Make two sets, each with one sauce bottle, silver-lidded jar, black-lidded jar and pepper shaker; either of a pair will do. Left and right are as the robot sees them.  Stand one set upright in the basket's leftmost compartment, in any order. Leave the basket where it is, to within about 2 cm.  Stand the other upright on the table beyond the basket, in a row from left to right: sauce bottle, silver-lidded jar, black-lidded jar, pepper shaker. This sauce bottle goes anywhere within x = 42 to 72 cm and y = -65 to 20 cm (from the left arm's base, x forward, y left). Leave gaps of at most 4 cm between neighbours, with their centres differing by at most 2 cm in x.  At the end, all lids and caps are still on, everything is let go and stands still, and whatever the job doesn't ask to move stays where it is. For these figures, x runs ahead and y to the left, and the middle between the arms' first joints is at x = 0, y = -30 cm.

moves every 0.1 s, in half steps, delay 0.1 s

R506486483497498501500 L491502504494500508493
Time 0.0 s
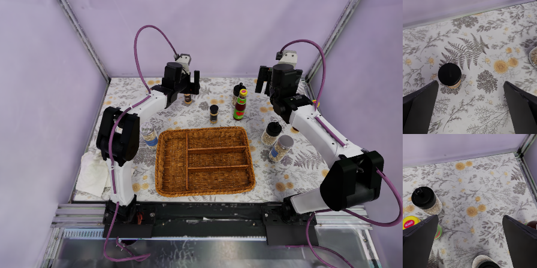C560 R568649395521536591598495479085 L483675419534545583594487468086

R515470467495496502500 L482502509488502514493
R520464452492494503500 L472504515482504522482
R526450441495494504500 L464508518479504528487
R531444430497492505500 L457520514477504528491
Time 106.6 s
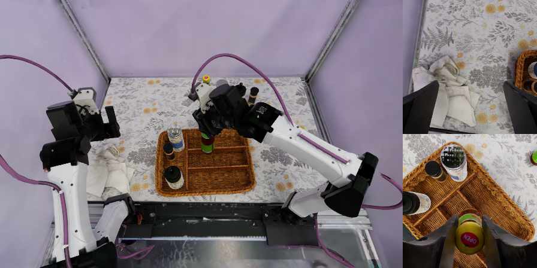C560 R495649345439564547561499579030 L413647344490558580599500512085

R408508464498478499490
R409510463498480499490
R411514463498480499490
R412518462498480499490
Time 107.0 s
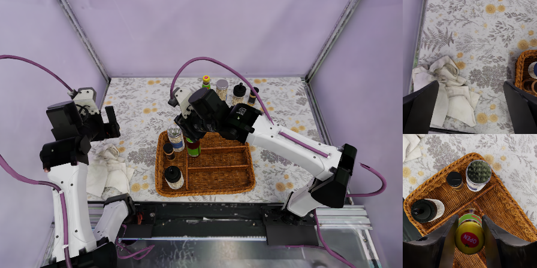C560 R481649340435564541552499585030 L413647344490558580599500512085

R419518465498484499490
R428518470500486500490
R449524476500490500490
R468528484500492500490
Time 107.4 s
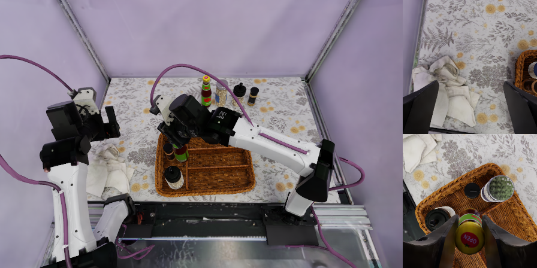C560 R469652335432564535545499589030 L413647344490558580599500512085

R482544491
R489562495
R495584493
R501588489496496494490
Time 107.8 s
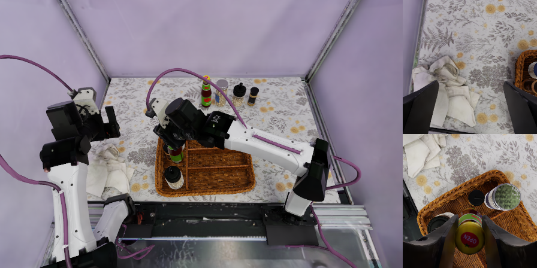C560 R466655335430562535544499590030 L413647344490558580599500512085

R501572489
R497552492
R498546490
R498542490
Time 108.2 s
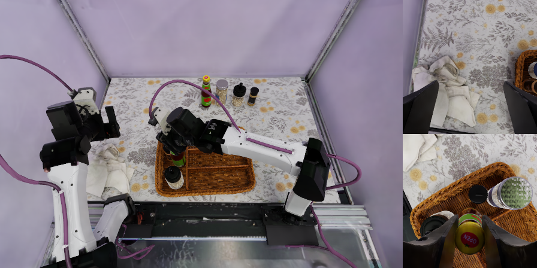C560 R466664335431564534544499590030 L413647344490558580599500512085

R501540489
R501538489
R504540488
R504542488
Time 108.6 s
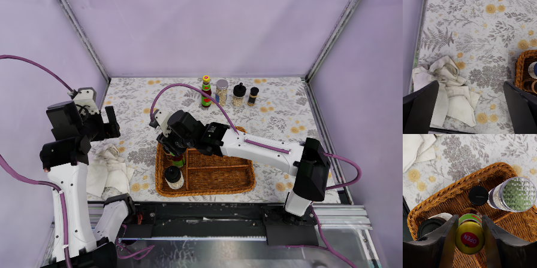C560 R466667335430563534544499590030 L413647344490558580599500512085

R505540487
R505534487
R505528487
R505526487
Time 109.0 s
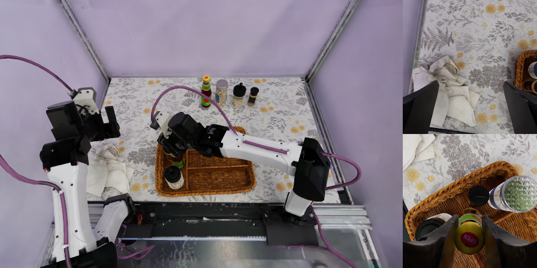C560 R466669335430563534544499590030 L413647344490558580599500512085

R505526487
R506528488497498496490
R506524488498498495490
R505516489
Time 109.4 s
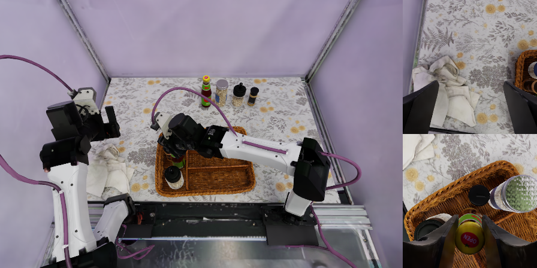C560 R466671335431563534544499590030 L413647344490558580599500512085

R501502494
hold
hold
hold
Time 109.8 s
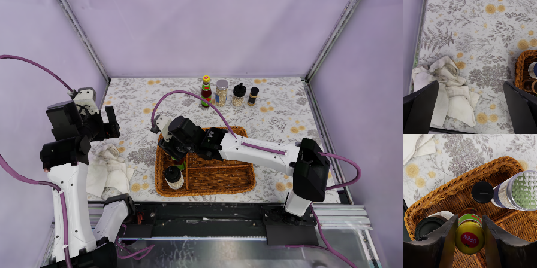C560 R466672333431564533543499590030 L413647344490558580599500512085

R502498501500500500517
R502498501500500500517
R502498501500500500515
R511510497496500494500
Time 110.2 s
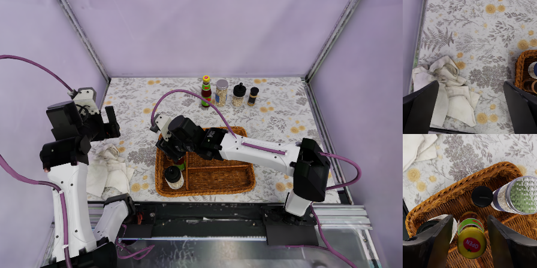C560 R465670334429561534543499590045 L413647344490558580599500512085

R513518496496500491500
R513520496494500490500
R513520496496500491500
R522496493496500491500
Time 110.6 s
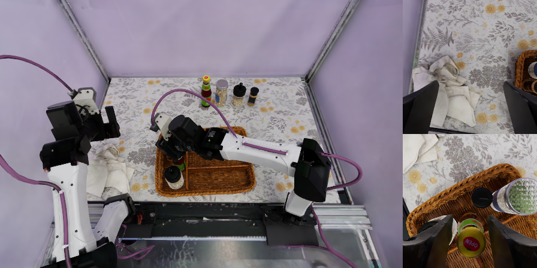C560 R465670334429561534543499590046 L413647344490558580599500512085

R525472490496500494500
R531450489499500497509
R531430487499500502509
R538432483501500503523
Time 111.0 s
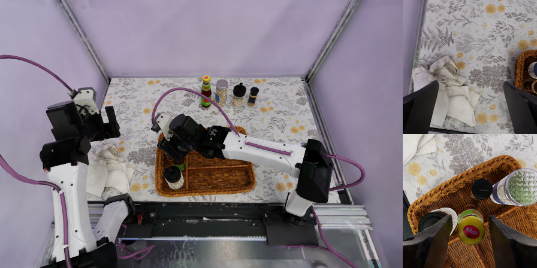C560 R468668332431564533543499590051 L413647344490558580599500512085

R544444480500500500518
R554456474497500496526
R559462472497500496514
R557468475498500495510
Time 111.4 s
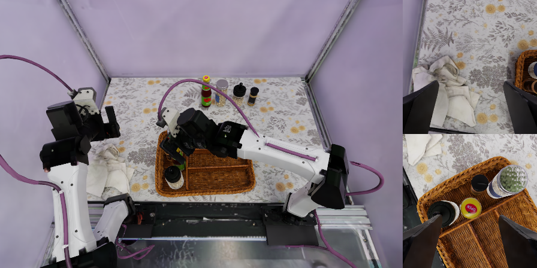C560 R474656329429562534543499590079 L413647344490558580599500512085

R552474477
R535496484496500494500
R520512492495500493500
R508522497495500493500
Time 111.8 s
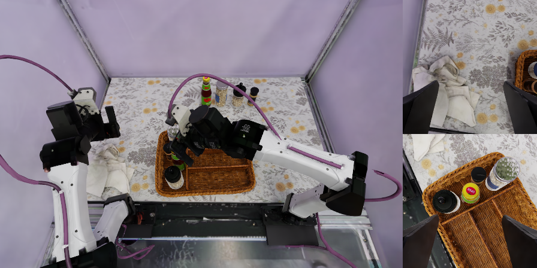C560 R481649326428561534543499590083 L413647344490558580599500512085

R503524499495500493500
R500520500496500494500
R500520500
R499518502
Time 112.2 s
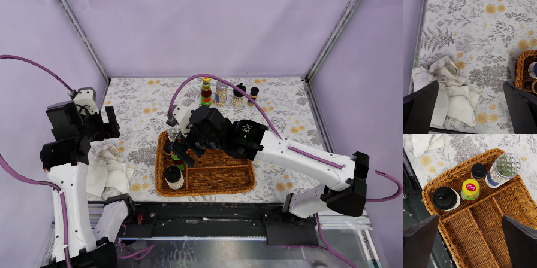C560 R482649326429562534543499590083 L413647344490558580599500512085

R497516501
R497516501
R497514501
R499510502
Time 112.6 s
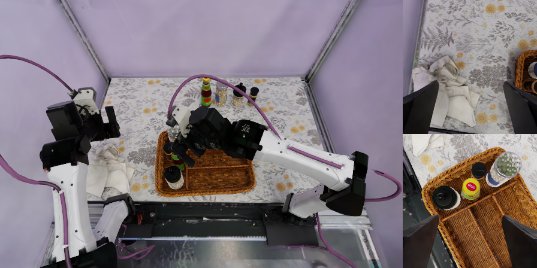C560 R482650326430563533542499591083 L413647344490558580599500512085

R500506500
hold
hold
hold
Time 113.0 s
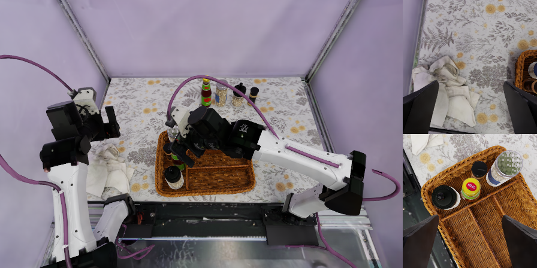C560 R481651326430564533542499591083 L413647344490558580599500512085

hold
hold
hold
hold
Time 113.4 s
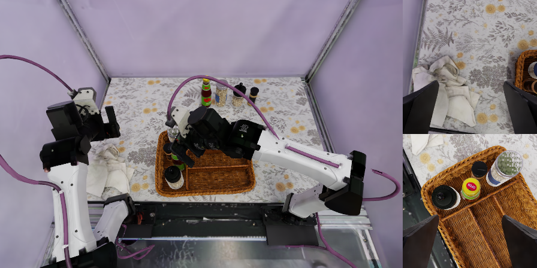C560 R481651326430564533542499591083 L413647344490558580599500512085

hold
hold
hold
hold
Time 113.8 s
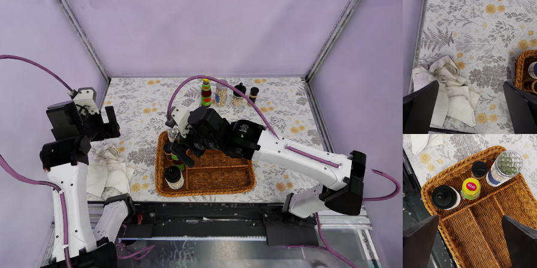C560 R481651326430564533542499591084 L413647344490558580599500512085

hold
hold
hold
hold
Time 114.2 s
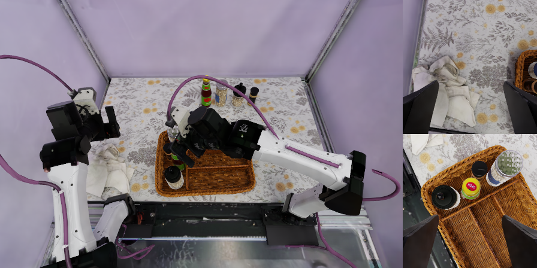C560 R482651326430564533542499591084 L413647344490558580599500512085

done
